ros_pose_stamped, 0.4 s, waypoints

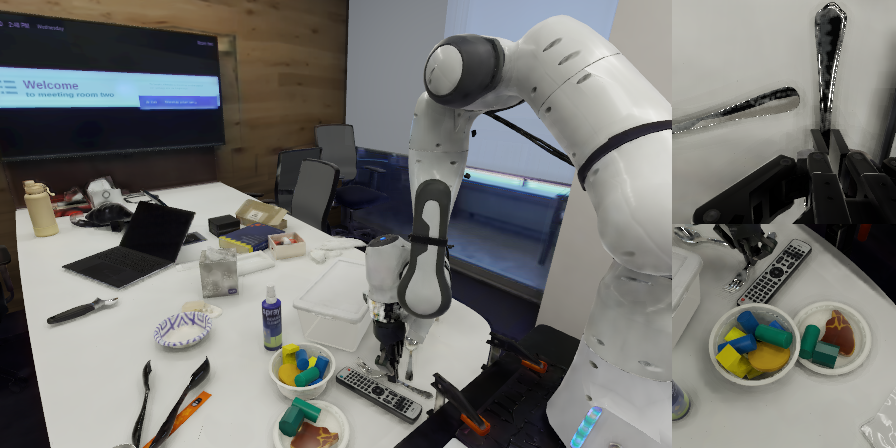R 389 -4 18, -15 -5 -99, -33 94 0, 8. Camera -33 559 648, 71 -62 -34, -65 -76 2
pose: {position: {x: 0.3888, y: -0.0039, z: 0.0180}, orientation: {x: 0.168, y: -0.983, z: 0.011, w: 0.076}}
gripper: {position: 0.0083}

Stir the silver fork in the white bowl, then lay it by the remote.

pose: {position: {x: 0.3861, y: -0.0025, z: 0.0180}, orientation: {x: 0.165, y: -0.983, z: 0.011, w: 0.075}}
gripper: {position: 0.0029}
